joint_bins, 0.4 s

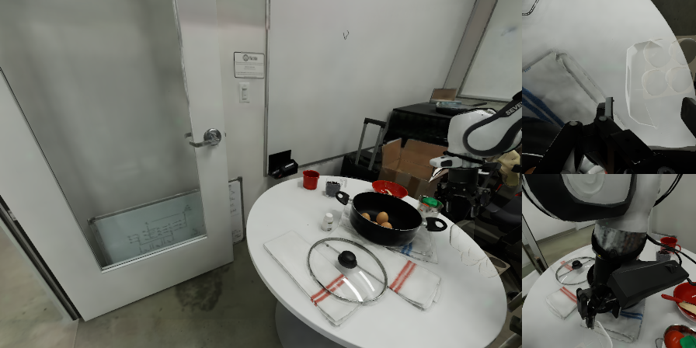R joints -42 40 13 -120 -21 140 -91, 412 -229 150, -32 6 -95, -93 17 32, 62. Camera 346 692 602, 71 -52 -47, -58 -81 2

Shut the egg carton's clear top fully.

129 136 125 130 124 135 129 186
